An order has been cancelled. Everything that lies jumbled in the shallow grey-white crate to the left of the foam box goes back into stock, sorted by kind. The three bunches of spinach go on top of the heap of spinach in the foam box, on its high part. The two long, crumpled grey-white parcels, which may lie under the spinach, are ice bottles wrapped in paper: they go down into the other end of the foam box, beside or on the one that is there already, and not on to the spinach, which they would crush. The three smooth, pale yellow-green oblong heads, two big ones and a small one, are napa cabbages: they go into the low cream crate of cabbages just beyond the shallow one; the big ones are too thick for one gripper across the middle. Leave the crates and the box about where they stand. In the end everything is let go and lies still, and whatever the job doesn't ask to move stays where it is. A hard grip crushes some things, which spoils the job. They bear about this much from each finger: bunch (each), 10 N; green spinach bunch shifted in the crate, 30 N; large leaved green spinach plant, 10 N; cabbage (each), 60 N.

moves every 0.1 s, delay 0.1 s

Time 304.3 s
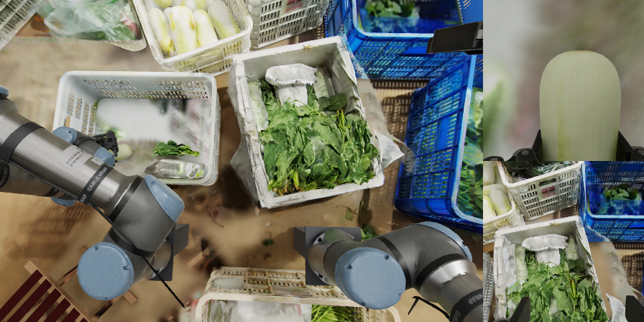C581 R577588308499588548600501500088 L351776300500600499533499406063

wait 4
L500493501
L501485501
L502468502
L503453503
L504431504
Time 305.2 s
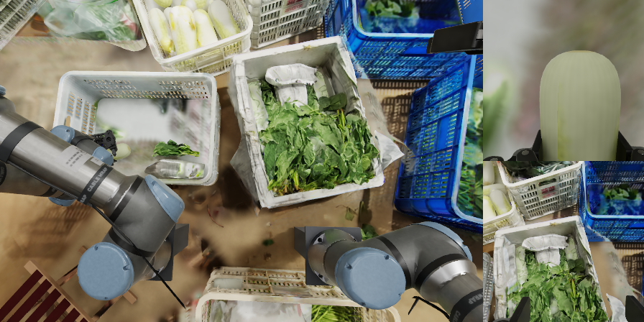C581 R577588308499588548600501500088 L351772301500600499533500406063

L506414505
L507402506
L508394506
L509390507
L509388507
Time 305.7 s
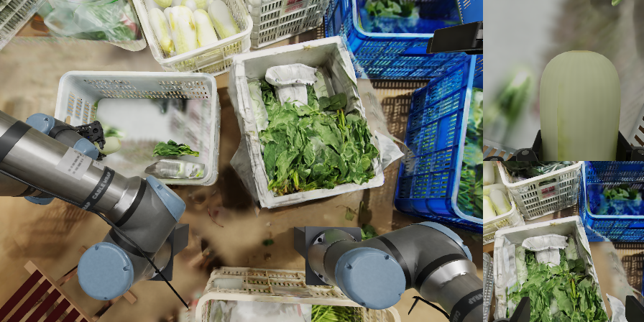C581 R577588308499588548600501500088 L352747303500600499533500406063

L512388510
L515389513
L525400525501495500490
L534410536502490500490
L547432552503482499490
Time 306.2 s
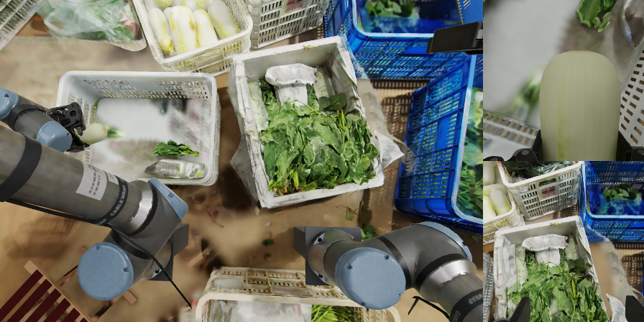C581 R577588308499588548600501500088 L356714306500600500534500406063

L556449565504475499490
L564468575504471499490
L569481582504469498490
L571490585504468498490
L573496587504468498490
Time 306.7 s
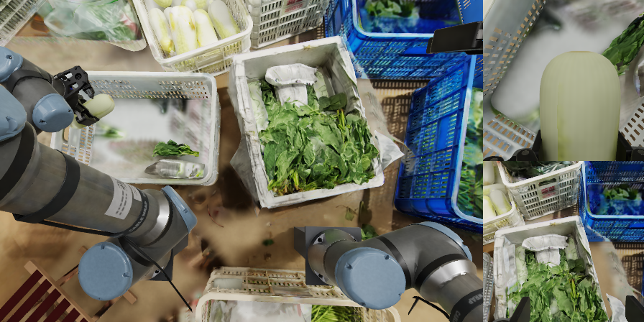C581 R577588308499588548600501500088 L373700325500600503556502417063

L574499587504468498490
L575500588504468498490
L575501588504467498490
L575501588505467498490
L575501588505467498490
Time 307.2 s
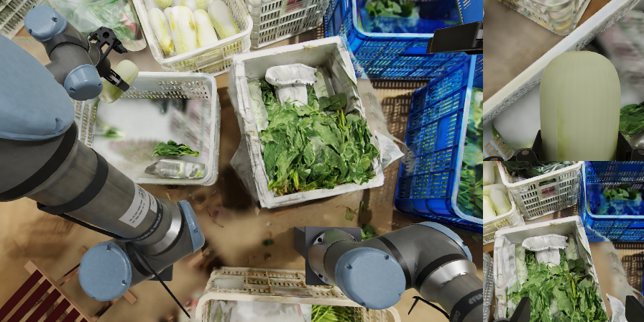C581 R577588308499588548600501500088 L394699351500600507580504441063

L575501588505468498490
L575501588504468498490
L575502588504468498490
L575502588504468498490
L575502588504467498490
